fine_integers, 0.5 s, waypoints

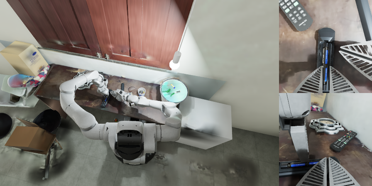R 538 243 72, 48 76 -45, 87 -48 12, 2. L 499 298 61, 6 -1 -100, -25 -97 -1, 13. Camera -200 -41 1403, 49 0 -87, 2 -100 1
53768,24304,7230,-19771,-12666,-13131,176,49945,29753,6132,-31156,3889,-922,1296

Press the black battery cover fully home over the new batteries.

50171,17391,8961,-21438,-18507,-14034,1023,56822,18366,8155,-31262,591,-2584,3957
